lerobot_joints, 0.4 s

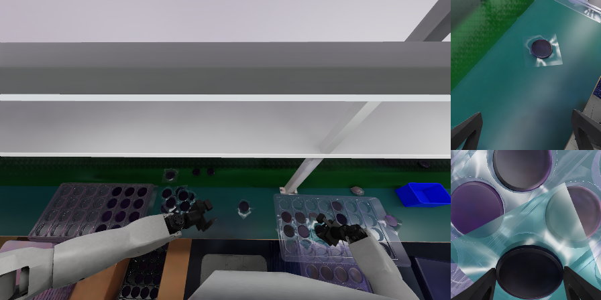R joints 24 -28 -6 80 26 -19 50, 295 -453 54, 20 20 -96, 71 -71 0, 63. L joints 20 61 -80 -105 40 7 -4, 350 143 194, 41 -59 -70, -82 -58 0, 84. Torso joints -30. Base. Camera 164 59 1012, 56 2 -83, 2 -100 -1
{"right_j1.pos": 24.1, "right_j2.pos": -27.7, "right_j3.pos": -6.2, "right_j4.pos": 79.8, "right_j5.pos": 25.6, "right_j6.pos": -18.6, "right_j7.pos": 49.7, "right_grip.pos": 70, "left_j1.pos": 20.0, "left_j2.pos": 60.8, "left_j3.pos": -79.7, "left_j4.pos": -105.1, "left_j5.pos": 40.5, "left_j6.pos": 7.2, "left_j7.pos": -4.1, "left_grip.pos": 93, "t1.pos": -30.0, "forward.pos": 0.0, "left.pos": 0.0, "turn_left.pos": 0.0}

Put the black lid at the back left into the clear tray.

{"right_j1.pos": 23.9, "right_j2.pos": -27.6, "right_j3.pos": -5.6, "right_j4.pos": 79.9, "right_j5.pos": 25.5, "right_j6.pos": -19.0, "right_j7.pos": 49.5, "right_grip.pos": 56, "left_j1.pos": 20.0, "left_j2.pos": 60.8, "left_j3.pos": -79.7, "left_j4.pos": -105.1, "left_j5.pos": 40.5, "left_j6.pos": 7.2, "left_j7.pos": -4.1, "left_grip.pos": 94, "t1.pos": -30.0, "forward.pos": 0.0, "left.pos": 0.0, "turn_left.pos": 0.0}
